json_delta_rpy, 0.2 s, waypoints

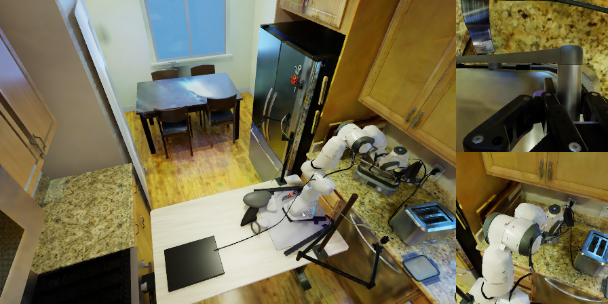R 644 -102 168, 45 -8 -89, -82 -44 -38, 20. Camera -834 -745 1411, 23 70 -67, 95 -31 0

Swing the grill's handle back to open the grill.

{"arm": {"position": {"x": -32.4, "y": 1.6, "z": 22.2}, "rotation": {"roll": 1.5, "pitch": 0.5, "yaw": -1.7}, "grip": 0.00}}
